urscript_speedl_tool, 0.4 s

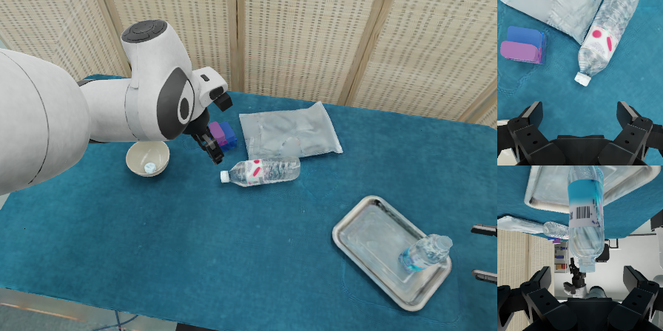R 450 627 174, -90 30 31, -33 -1 -94, 85. L -95 621 413, 17 98 3, 58 -8 -81, 85. Camera 796, 0 86 51, 100 0 0

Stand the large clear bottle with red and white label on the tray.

speedl(in_tool([0.000, 0.000, 0.000, 0.00, 0.00, 0.00]), a=5) # right
rq_move(0) # right
speedl(in_tool([0.165, 0.091, 0.116, -0.06, 0.18, 0.96]), a=5) # left
rq_move(1) # left
